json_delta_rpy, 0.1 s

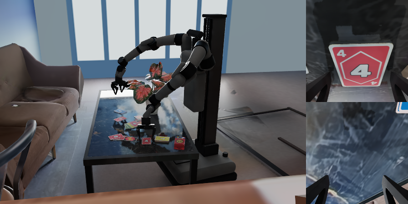R 430 -436 113, 3 -9 -100, 85 53 -2, 66. L 426 233 15, 11 33 -94, -95 33 1, 72. Camera 924 1693 820, -33 -88 -34, -94 35 0

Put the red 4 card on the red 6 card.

{"right": {"grip": 0.76}, "left": {"position": {"x": -0.1, "y": -0.2, "z": -0.8}, "rotation": {"roll": 0.0, "pitch": 0.0, "yaw": 0.3}, "grip": 0.75}}
